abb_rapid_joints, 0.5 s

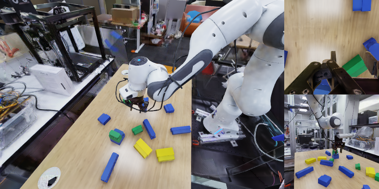R joints -2 8 10 -129 -4 140 -75, 542 77 121, 3 -2 -100, -100 8 -3, 53. Camera 452 489 696, 10 -69 -72, -98 -18 4
MoveAbsJ [-1.7,8.4,10.1,-128.8,-3.8,139.8,-74.7], vmax, fine, tool0;
g_MoveTo 52.8;

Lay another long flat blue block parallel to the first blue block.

MoveAbsJ [-6.9,12.6,7.6,-119.1,-0.6,122.0,-87.7], vmax, fine, tool0;
g_MoveTo 57.0;
